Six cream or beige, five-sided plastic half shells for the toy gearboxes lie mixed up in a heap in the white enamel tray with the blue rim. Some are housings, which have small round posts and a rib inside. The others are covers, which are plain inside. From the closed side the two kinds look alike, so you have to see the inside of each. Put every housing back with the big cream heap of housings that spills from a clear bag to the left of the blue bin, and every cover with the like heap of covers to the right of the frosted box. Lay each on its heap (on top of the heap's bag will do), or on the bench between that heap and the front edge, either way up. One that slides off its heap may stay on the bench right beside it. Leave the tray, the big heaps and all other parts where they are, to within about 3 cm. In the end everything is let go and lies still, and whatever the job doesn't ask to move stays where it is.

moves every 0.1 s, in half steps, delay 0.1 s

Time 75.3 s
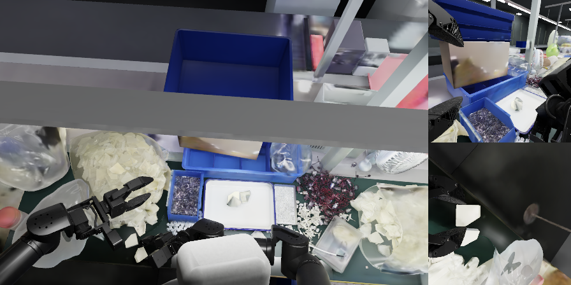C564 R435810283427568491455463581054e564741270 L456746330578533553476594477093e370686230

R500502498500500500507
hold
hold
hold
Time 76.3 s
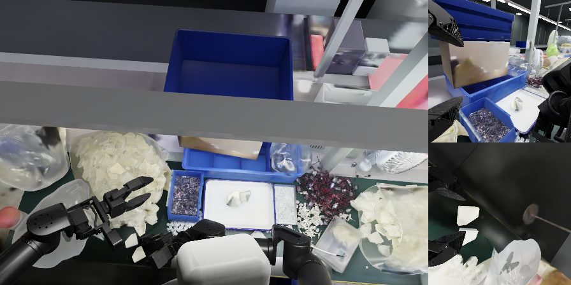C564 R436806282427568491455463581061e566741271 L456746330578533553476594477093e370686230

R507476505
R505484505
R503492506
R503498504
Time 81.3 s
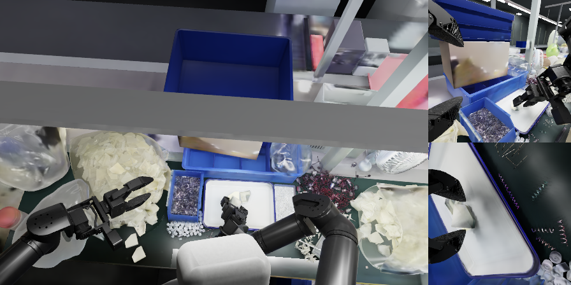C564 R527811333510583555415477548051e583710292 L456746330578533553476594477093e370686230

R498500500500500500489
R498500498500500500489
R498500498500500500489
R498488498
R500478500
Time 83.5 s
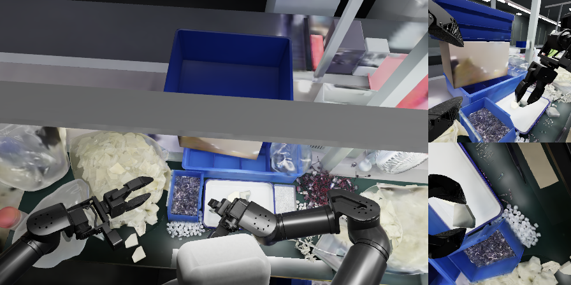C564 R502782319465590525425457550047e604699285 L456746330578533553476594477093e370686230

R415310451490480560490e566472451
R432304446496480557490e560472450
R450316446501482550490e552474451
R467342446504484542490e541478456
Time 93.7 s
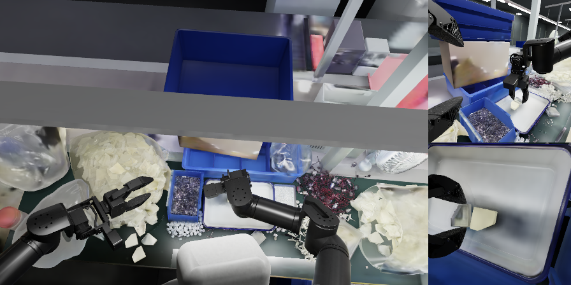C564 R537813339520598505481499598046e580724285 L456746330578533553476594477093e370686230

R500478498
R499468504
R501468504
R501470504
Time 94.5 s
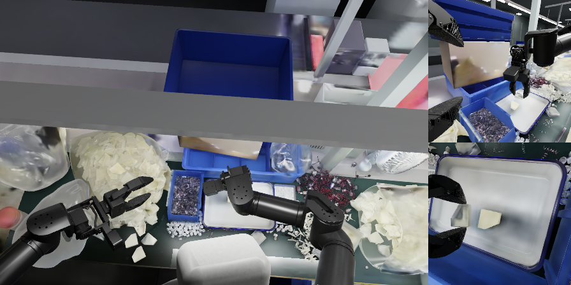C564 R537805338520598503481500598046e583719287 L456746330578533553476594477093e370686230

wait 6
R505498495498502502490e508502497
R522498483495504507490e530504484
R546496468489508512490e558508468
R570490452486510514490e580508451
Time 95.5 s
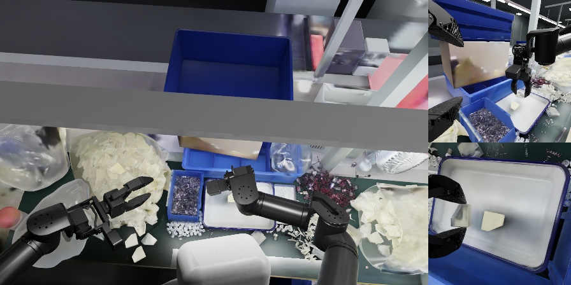C564 R542804336516599500483503599046e590719283 L456746330578533553476594477093e370686230

R588476448486512514490e594502435
R604462446490512513490e601494424
R614450448493512511490e601482414
R618440448497510504490e593470413
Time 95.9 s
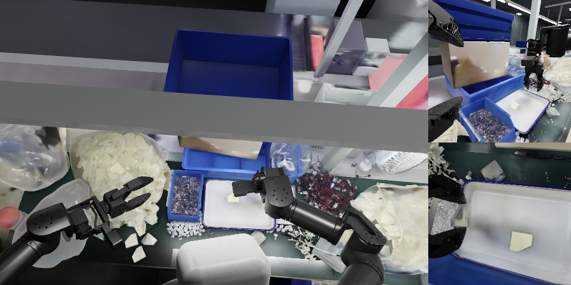C564 R563796325507599491490510599046e608717269 L456746330578533553476594477093e370686230

R611436453e580462417
R595438457502502498490e565460427
R574448466501500496490e545466446
R541468478e524478469
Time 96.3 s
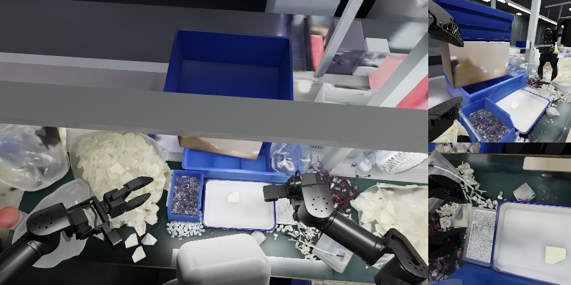C564 R583784316509599492492509599046e622711256 L456746330578533553476594477093e370686230

R515488490e509492489
R501498496
hold
hold
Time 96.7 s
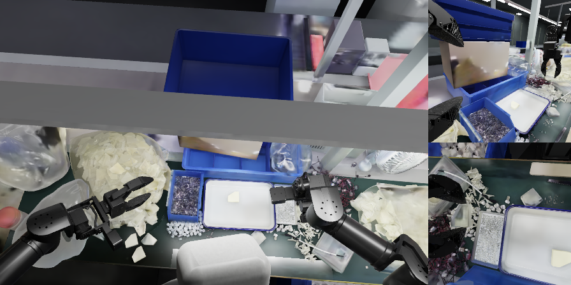C564 R585782315509599491492509599046e625708252 L456746330578533553476594477093e370686230

hold
R510504503499500496490e500500502
R542514513501500492490e504492499
R586528527500502488490e509482495
R633536533500504484490e515472490
R667536530502506484490e518464485
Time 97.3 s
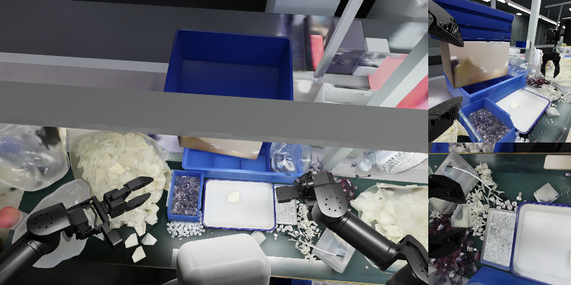C564 R600788320516598492492509599046e626705251 L456746330578533553476594477093e370686230

R690530521502508484490e522460481
R705522509502510486490e519460479
R707512495504512487490e517460478
R701502481507514489490e517462474
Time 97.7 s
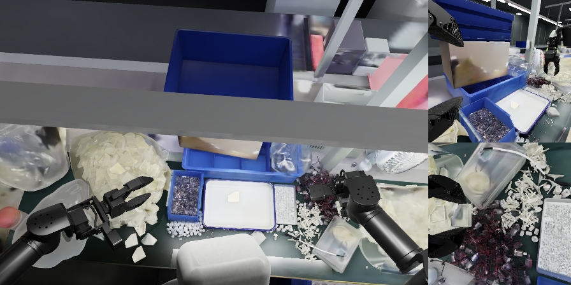C564 R634793323524597493496508600046e630699248 L456746330578533553476594477093e370686230

R680492470509514493490e515468474
R651486466510514497490e511472476
R615484469508512497490e508480483
R570488481504508497490e505488491
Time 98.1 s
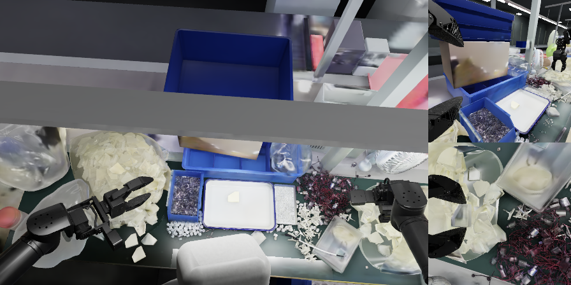C564 R670791316527596498505501600046e632692243 L456746330578533553476594477093e370686230

R527494492e502496498
R506498501
hold
hold
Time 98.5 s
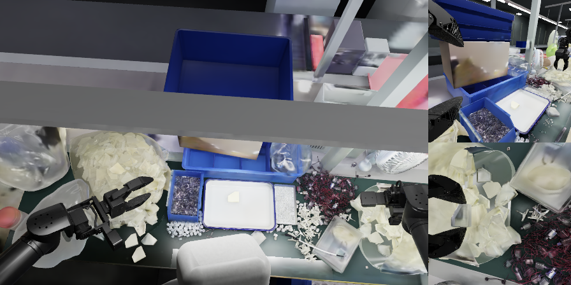C564 R673791316527596498507501600046e633692242 L456746330578533553476594477093e370686230

hold
R502508500
R502518500
R500520500
R500520498
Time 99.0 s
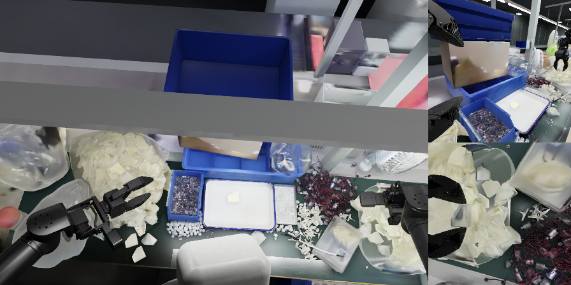C564 R673793316527596498507501600046e632692243 L456746330578533553476594477093e370686230

R502516498
R502514498
R502510498500500500516
R501510496500500500516
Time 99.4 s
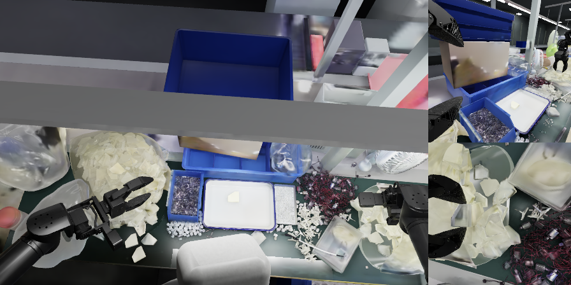C564 R673795316527596498507500600048e632693244 L456746330578533553476594477093e370686230

R499506494500500500513
R500502498500500500505
hold
hold
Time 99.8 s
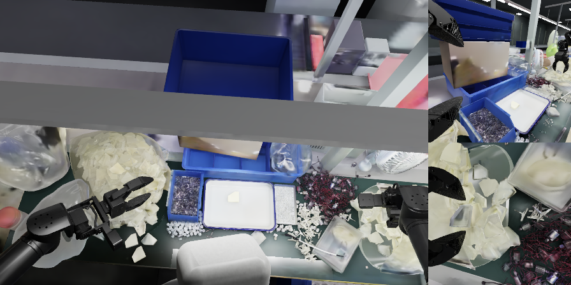C564 R673796316527596498507500600060e632693243 L456746330578533553476594477093e370686230

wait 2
R498490500
R498480500
R499474504
R499474504
R499474504
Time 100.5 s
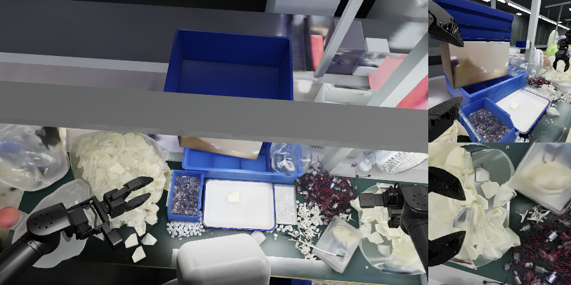C564 R672793315527596497506501600060e632692243 L456746330578533553476594477093e370686230

R501472504
R501482504
R499492504
R498496502
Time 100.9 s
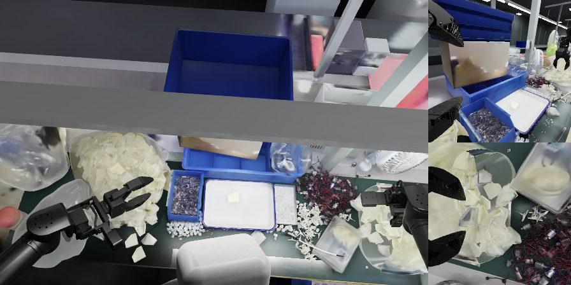C564 R672789315527596498506501600060e633691241 L456746330578533553476594477093e370686230

hold
hold
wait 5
R458514516497488504500e496508513
R347542549486456518500e486526544
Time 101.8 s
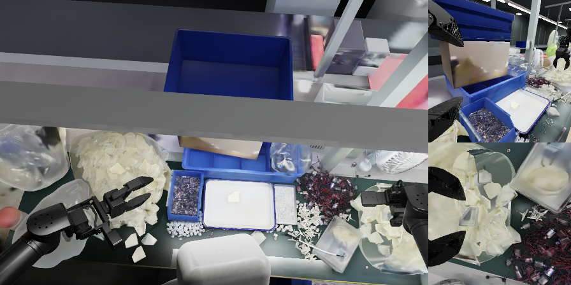C564 R670789316527596498504501600060e632692244 L456746330578533553476594477093e370686230

R219562574474416530500e467544583
R299538551482442519500e474532562
R291520534482432515500e465530569
R248510514474404514500e449532589
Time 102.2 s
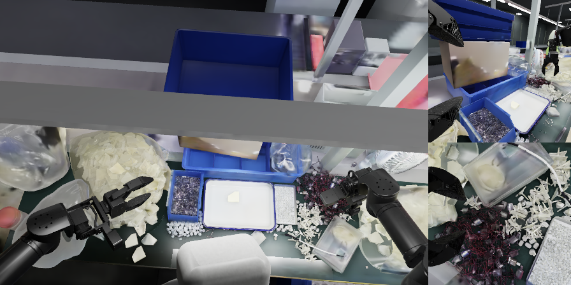C564 R627797326515598491457515589060e627698256 L456746330578533553476594477093e370686230

R298508517486430514500e459524568
R371494501492446503500e466512549
R406494490492452499500e471508540
R423498498495470505500e478508529
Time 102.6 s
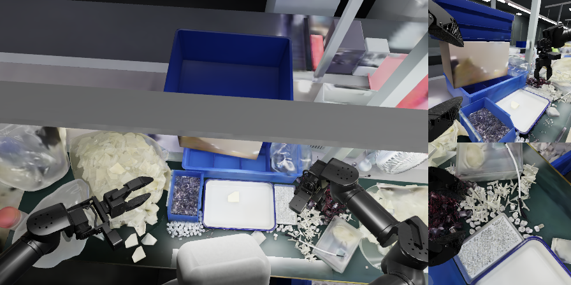C564 R589797327513598488419518555060e621701266 L456746330578533553476594477093e370686230

R492500499
hold
hold
hold
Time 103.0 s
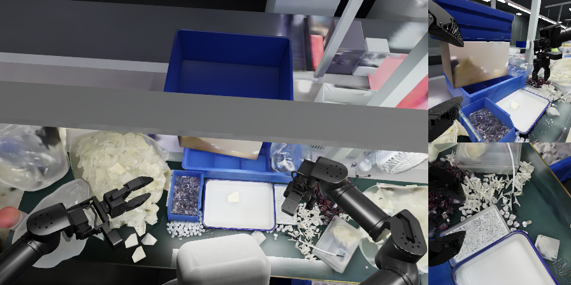C564 R588797327514598488417518553060e617702270 L456746330578533553476594477093e370686230

hold
R481506507502496502500e493502509
R428516522503486508500e472506534
R364526536504470514500e442508566
R316528543506458517500e415504586
R301524539508454515500e397494590
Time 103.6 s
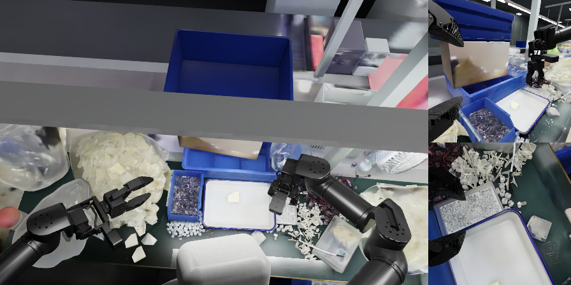C564 R562802334506600493408508538060e607702280 L456746330578533553476594477093e370686230

R312518527508452511500e388484586
R341510517507454507500e392476571
R384506509506464503500e412476550
R434504507506478501500e445482528
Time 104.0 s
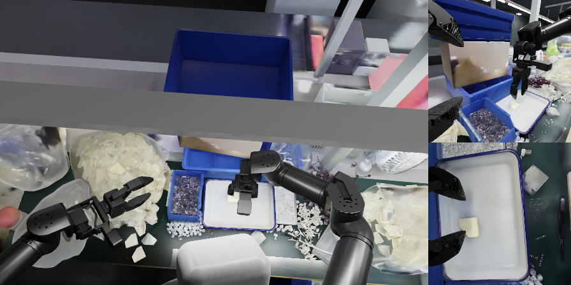C564 R527804337499600499400499507060e589700294 L456746330578533553476594477093e370686230

R480502503502492500500e479492511
hold
R504502501
hold
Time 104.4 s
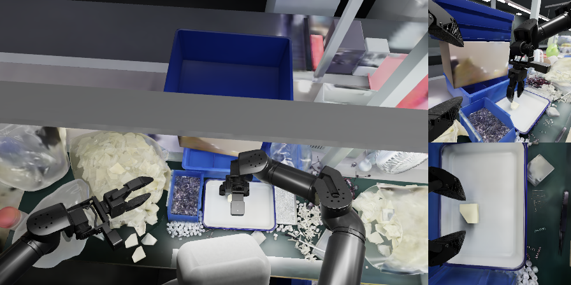C564 R525804338499600500400499504060e584698296 L456746330578533553476594477093e370686230

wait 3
R502510498
R505520493
R505528491
R505530493
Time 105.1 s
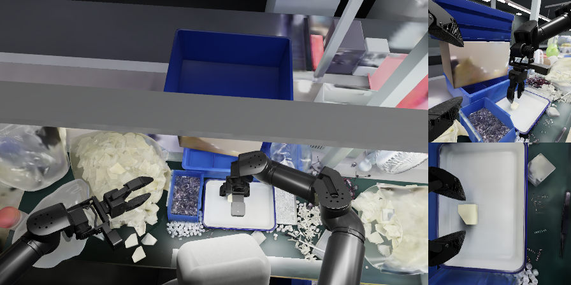C564 R525806337499600500400499503060e583699296 L456746330578533553476594477093e370686230

R504528497
R502526498
R500518498
R499514496
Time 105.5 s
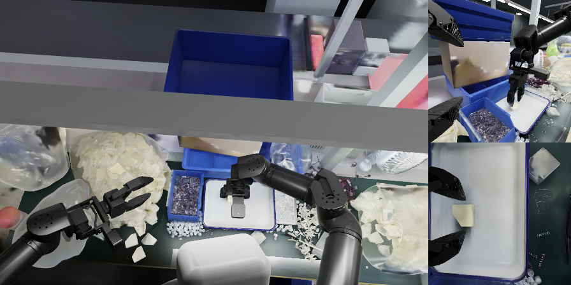C564 R526812337499600500400499504060e582702296 L456746330578533553476594477093e370686230

R500516498
R502512498500500498474
R501506496500500498474
R500502498500500500480
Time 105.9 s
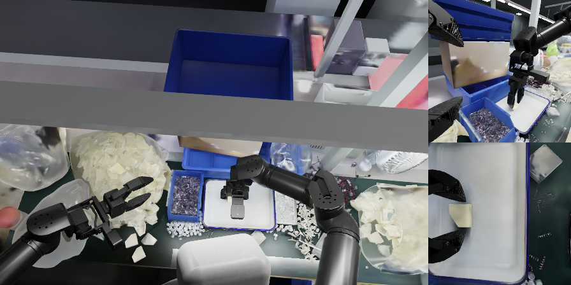C564 R526813337500600500400500504050e581703296 L456746330578533553476594477093e370686230

R500502498500500500489
R500502498500500500489
R500502498500500500489
R500490498
R500478498
R498468502
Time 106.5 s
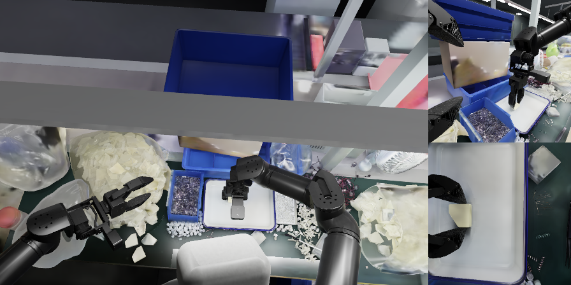C564 R526812336500600500400500503046e582702296 L456746330578533553476594477093e370686230

R499466506
R499468504
R499468506
R499478504
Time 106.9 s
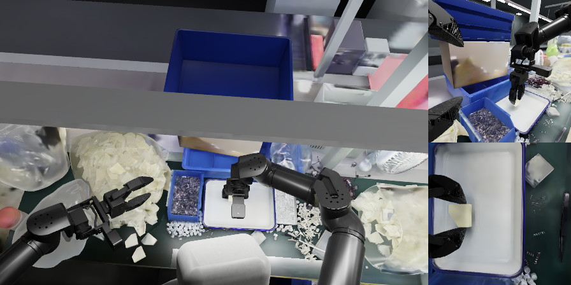C564 R526806336500600500400500504046e584699296 L456746330578533553476594477093e370686230

R499490504
R498496502
R499496504
R499496504
R499496504
hold
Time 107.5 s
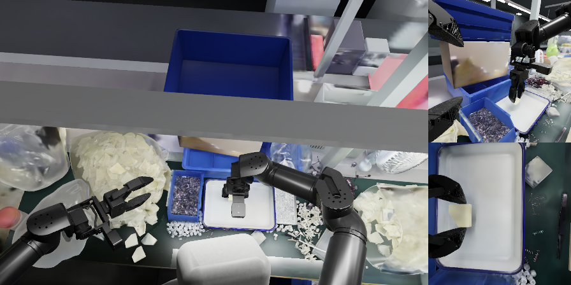C564 R526805337500600500400500504046e585699296 L456746330578533553476594477093e370686230

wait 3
R489496491497500506490e506500497
R462482469490504519490e521504491
R428458443485510536490e542506480
R399426423481514553490e559508470
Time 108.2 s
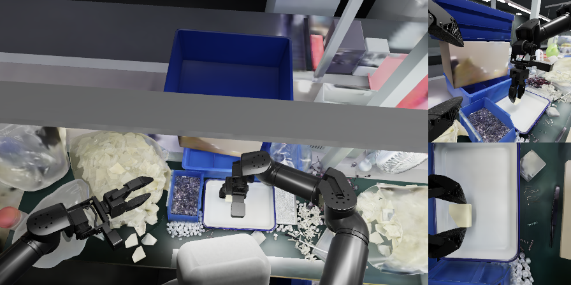C564 R517800331486599494401486508046e590699293 L456746330578533553476594477093e370686230

R388388416478516561490e571506460
R392354418476516566490e575506454
R405328424479516567490e576502448
R430318433482516563490e573498442
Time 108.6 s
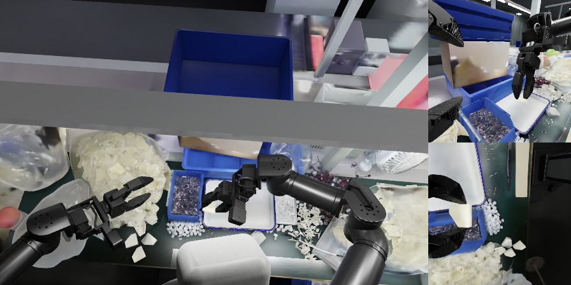C564 R495771315441579484420445525046e603699285 L456746330578533553476594477093e370686230

R454324440485512554490e565496443
R473346447488508544490e554496448
R486382457492506531490e541494458
R494430473496504519490e525496473
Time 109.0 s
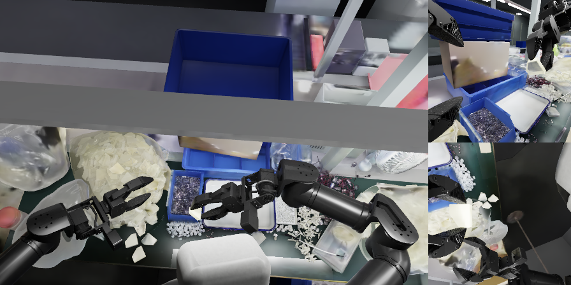C564 R488739304417554483444426536046e614699276 L456746330578533553476594477093e370686230

R498474486499502508490e511500488
R499498496
hold
hold
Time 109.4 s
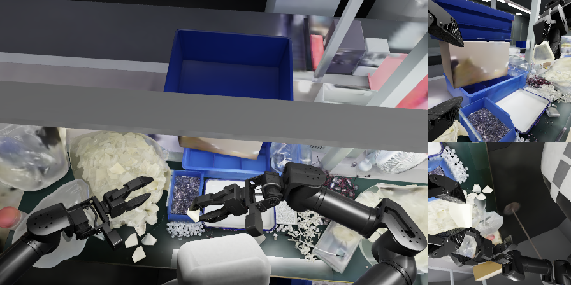C564 R488735303415551483447424537046e617698273 L456746330578533553476594477093e370686230

hold
R508506503500502498490e503498496
R535518520499508492490e516490484
R572534541498518484490e532480465
R611546558497528476490e543470448
R646552563496534472490e551464429
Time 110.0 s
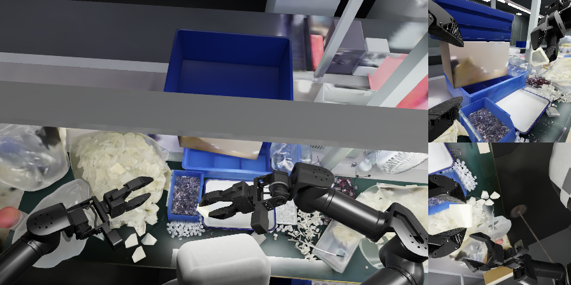C564 R501742310420559493444430545046e622694266 L456746330578533553476594477093e370686230

R676552563496540470490e555458412
R705550555494548467490e553454396
R729544538490552467490e545454381
R740534514488554469490e535456368
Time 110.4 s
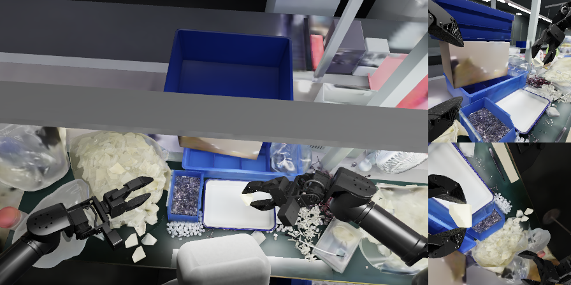C564 R542752321437577513448446566046e632686245 L456746330578533553476594477093e370686230

R745526489486558472490e522460360
R739516462487560476490e507466354
R721510436485560482490e493472356
R698508415486558486490e477480362
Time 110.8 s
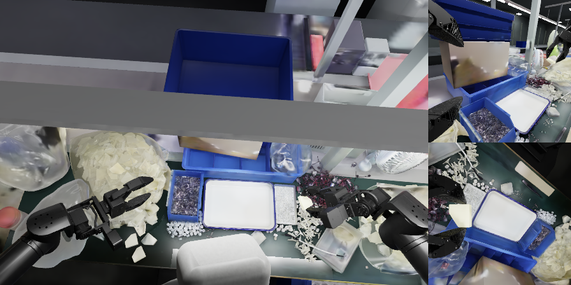C564 R592757315461588526473462588046e634679218 L456746330578533553476594477093e370686230

R671506403487554490490e467488371
R640504397487550494490e461494386
R608504403490542497490e459498405
R577504415492534499490e462502424
